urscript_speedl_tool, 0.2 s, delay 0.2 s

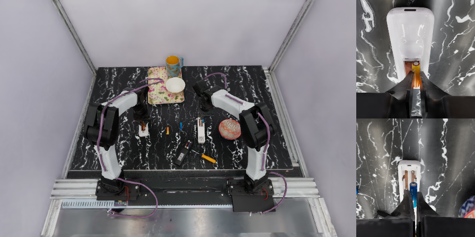R 121 894 528, 0 95 31, 100 0 0, 9. L -200 921 504, -2 99 12, 99 0 12, 9. Camera 958, -1 86 50, 100 1 0

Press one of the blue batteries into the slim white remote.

speedl(in_tool([-0.021, -0.008, 0.033, -0.01, 0.00, 0.06]), a=5) # right
rq_move(255) # right
speedl(in_tool([0.001, 0.001, -0.009, -0.01, 0.00, 0.00]), a=5) # left
rq_move(199) # left
